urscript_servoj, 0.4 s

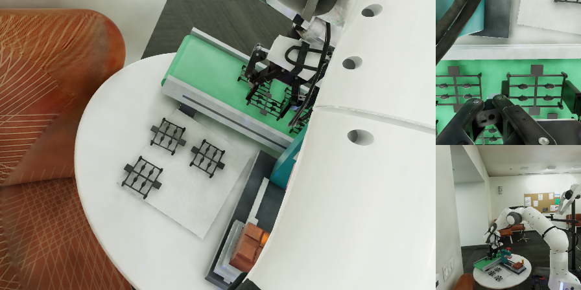R joints -19 46 -18 -92 18 136 -11, 566 -391 73, -1 1 -100, 57 82 0, 62. Camera 0 197 702, 52 -50 -69, -30 -86 40
servoj([-0.3367, 0.8060, -0.3181, -1.6098, 0.3119, 2.3653, -0.1993])
rq_move(75)

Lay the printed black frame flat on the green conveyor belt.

servoj([-0.3398, 0.8279, -0.3077, -1.5866, 0.3049, 2.3802, -0.1927])
rq_move(193)
